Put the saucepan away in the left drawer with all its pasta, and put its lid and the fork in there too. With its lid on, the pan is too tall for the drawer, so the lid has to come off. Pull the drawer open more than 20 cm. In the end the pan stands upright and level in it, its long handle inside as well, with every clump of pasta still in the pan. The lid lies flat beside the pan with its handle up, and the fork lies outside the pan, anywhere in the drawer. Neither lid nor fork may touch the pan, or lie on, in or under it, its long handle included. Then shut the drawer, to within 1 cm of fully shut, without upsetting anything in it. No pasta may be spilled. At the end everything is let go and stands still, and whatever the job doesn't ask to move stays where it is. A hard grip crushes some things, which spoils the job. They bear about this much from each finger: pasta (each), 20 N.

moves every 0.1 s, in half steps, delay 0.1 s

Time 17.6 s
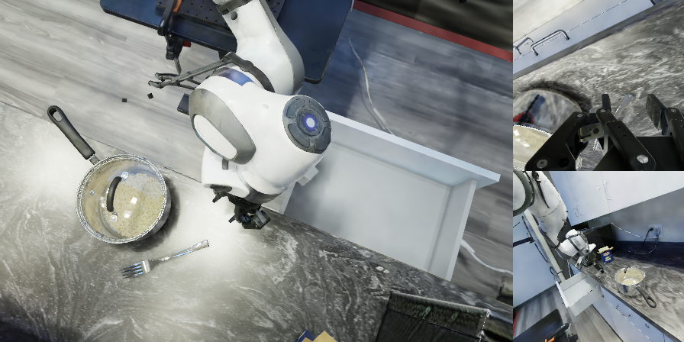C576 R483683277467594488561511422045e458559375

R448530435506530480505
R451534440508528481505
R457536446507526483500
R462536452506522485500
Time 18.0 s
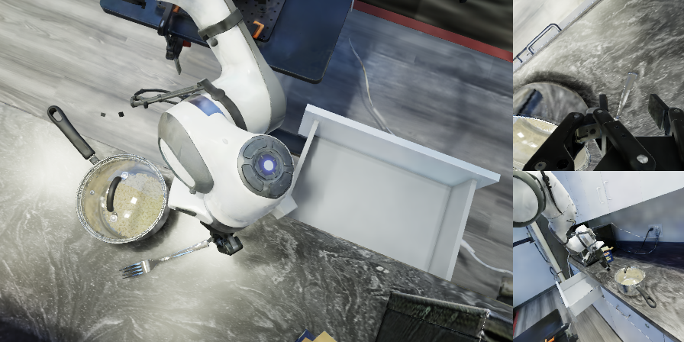C576 R474683269471595492549508413050e455564372

R476536464506514487500
R480534472506512487500
R484534477507510490500
R484532477507510490500
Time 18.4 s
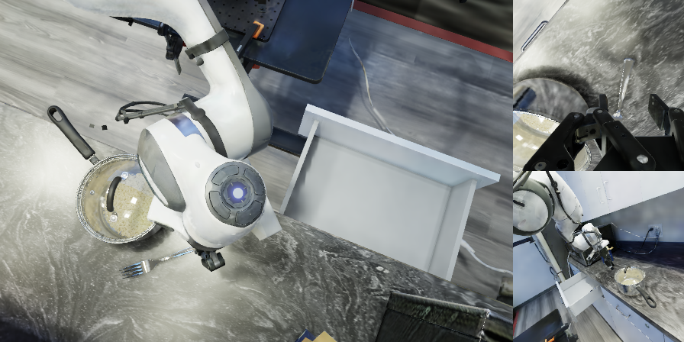C576 R470684264474596494542506410050e453568370

R485532480507508490500
R486534481507508490500
R485534483506508492500
R485534483506508492500
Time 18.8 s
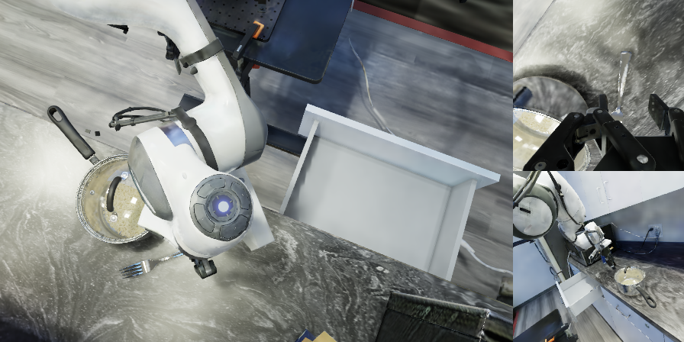C576 R468684262475597496538506408050e452570369

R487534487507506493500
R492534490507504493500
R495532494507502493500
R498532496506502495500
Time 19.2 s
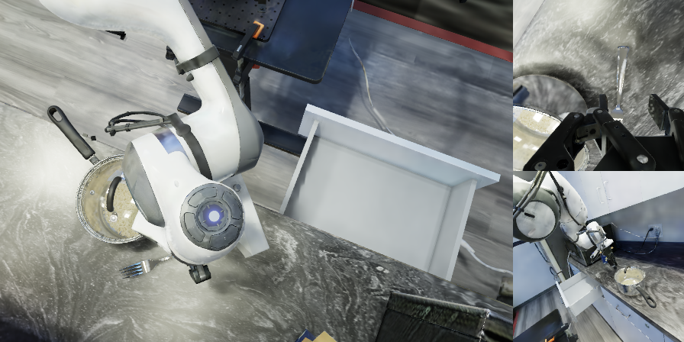C576 R467684261476597496536505407050e452572368

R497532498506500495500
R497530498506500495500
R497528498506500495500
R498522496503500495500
